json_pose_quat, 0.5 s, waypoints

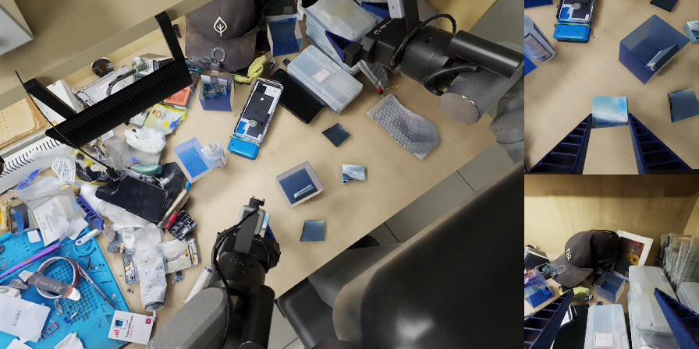R 442 -220 214, 96 14 -26, 15 -99 1, 103. L 212 154 61, 45 -49 -75, -74 -67 0, 47. Camera 144 183 732, 22 -15 -96, -55 -84 0
{"right": {"position": [0.442, -0.220, 0.214], "rotation": [0.042, -0.792, -0.061, -0.606], "gripper": 0.103}, "left": {"position": [0.212, 0.154, 0.061], "rotation": [0.143, 0.855, -0.377, 0.325], "gripper": 0.047}}

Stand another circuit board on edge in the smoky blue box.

{"left": {"position": [0.241, 0.082, 0.101], "rotation": [0.027, 0.964, -0.242, 0.107], "gripper": 0.035}}
